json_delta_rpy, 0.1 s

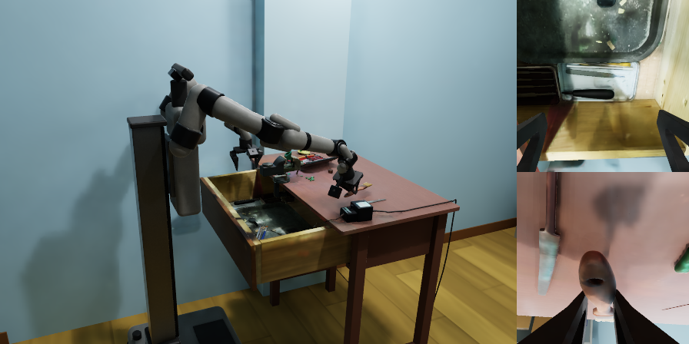R 598 -241 42, 48 21 -85, -40 92 0, 21. L 309 179 43, 2 0 -100, -100 2 -2, 89. Camera -359 -1634 722, 35 87 -34, 93 -37 0

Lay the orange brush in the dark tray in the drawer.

{"right": {"grip": 0.00}}
